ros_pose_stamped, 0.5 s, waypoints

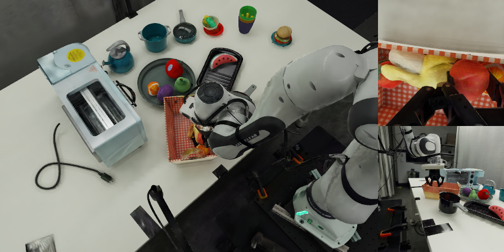R 424 139 73, 6 -4 -100, -88 47 -8, 44. Camera 113 469 1059, 35 -29 -89, -65 -76 -1
pose: {position: {x: 0.4236, y: 0.1393, z: 0.0731}, orientation: {x: -0.516, y: 0.856, z: -0.035, w: 0.016}}
gripper: {position: 0.0439}

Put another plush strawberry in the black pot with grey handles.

pose: {position: {x: 0.4373, y: 0.1244, z: 0.1579}, orientation: {x: -0.518, y: 0.855, z: -0.030, w: 0.014}}
gripper: {position: 0.0042}
